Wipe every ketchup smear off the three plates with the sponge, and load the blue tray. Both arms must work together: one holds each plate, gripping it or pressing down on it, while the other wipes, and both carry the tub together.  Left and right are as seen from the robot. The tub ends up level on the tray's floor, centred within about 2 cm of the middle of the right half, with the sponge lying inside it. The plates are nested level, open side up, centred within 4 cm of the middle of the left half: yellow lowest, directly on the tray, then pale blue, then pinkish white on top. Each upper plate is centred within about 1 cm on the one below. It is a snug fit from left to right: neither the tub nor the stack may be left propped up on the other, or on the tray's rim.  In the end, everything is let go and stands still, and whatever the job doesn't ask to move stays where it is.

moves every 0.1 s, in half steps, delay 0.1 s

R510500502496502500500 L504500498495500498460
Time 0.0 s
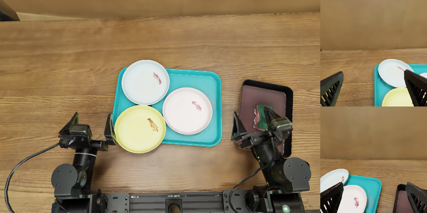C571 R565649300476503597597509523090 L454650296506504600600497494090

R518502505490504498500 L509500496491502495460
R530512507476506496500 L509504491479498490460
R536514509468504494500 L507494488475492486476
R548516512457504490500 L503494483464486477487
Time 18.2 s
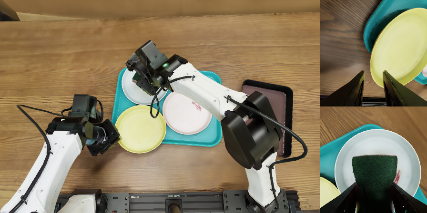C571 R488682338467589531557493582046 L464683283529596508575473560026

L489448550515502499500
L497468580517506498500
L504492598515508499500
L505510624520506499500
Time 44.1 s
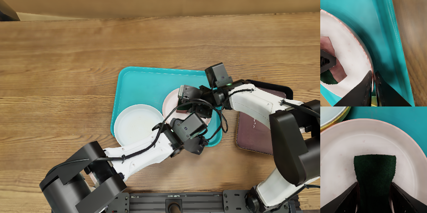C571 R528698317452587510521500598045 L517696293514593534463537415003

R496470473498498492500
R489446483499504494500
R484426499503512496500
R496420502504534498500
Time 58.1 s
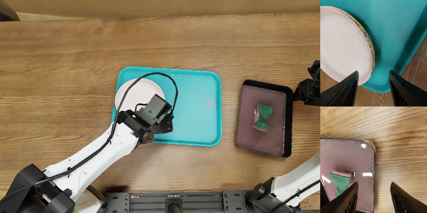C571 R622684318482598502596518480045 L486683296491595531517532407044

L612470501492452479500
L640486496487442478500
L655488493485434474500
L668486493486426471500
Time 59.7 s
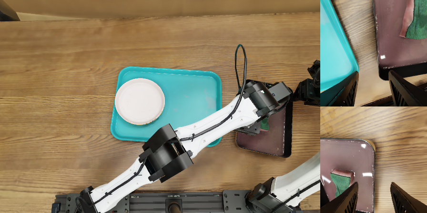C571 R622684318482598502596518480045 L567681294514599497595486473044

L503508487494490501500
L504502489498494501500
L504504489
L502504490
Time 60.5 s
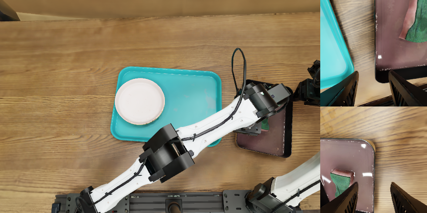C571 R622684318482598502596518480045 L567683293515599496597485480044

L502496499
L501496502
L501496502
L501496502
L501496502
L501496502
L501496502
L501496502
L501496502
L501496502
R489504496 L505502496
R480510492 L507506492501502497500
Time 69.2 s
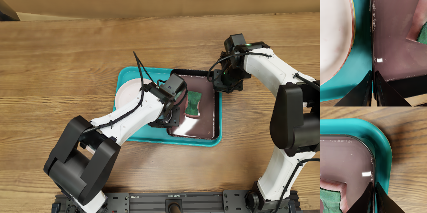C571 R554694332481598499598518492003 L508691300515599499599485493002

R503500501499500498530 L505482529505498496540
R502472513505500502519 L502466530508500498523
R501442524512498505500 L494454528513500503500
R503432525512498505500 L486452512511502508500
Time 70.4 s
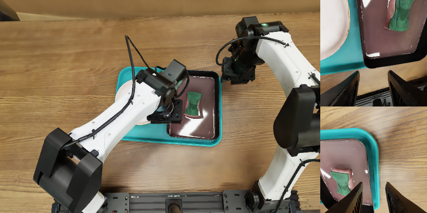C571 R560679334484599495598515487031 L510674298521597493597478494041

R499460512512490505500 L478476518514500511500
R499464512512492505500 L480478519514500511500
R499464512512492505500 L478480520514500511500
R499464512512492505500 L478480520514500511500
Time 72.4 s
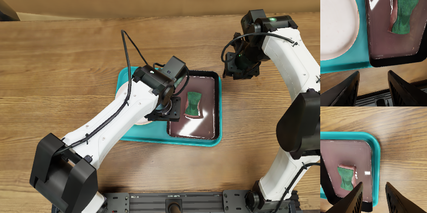C571 R560673336482598500598518493031 L507670300516599498598484493041

hold
hold
hold
hold
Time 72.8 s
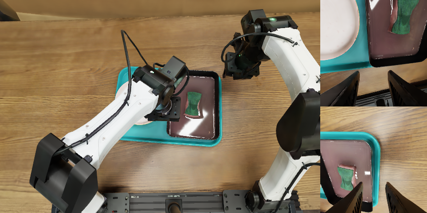C571 R560673336482598500598518493031 L507670300516599498598484493041

done
